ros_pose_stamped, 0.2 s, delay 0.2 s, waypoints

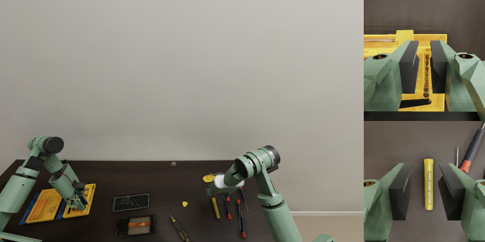R 496 -148 114, 33 4 -94, 10 -100 -1, 25. L 480 430 41, -15 -21 -97, -97 -15 19, 11. Base. Camera 100 2 793, 80 0 -61, 0 -100 1
right_pose: {position: {x: 0.4955, y: -0.1483, z: 0.1138}, orientation: {x: -0.984, y: -0.047, z: -0.171, w: 0.012}}
right_gripper: {position: 0.0247}
left_pose: {position: {x: 0.4804, y: 0.4300, z: 0.0405}, orientation: {x: 0.759, y: -0.638, z: 0.008, w: 0.131}}
left_gripper: {position: 0.0108}
base: {forward: 0.0000, left: 0.0000, turn_left: 0.000}

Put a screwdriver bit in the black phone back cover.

right_pose: {position: {x: 0.4957, y: -0.1483, z: 0.1139}, orientation: {x: -0.985, y: -0.043, z: -0.165, w: 0.015}}
right_gripper: {position: 0.0244}
left_pose: {position: {x: 0.4796, y: 0.4304, z: 0.0371}, orientation: {x: 0.756, y: -0.641, z: 0.002, w: 0.130}}
left_gripper: {position: 0.0110}
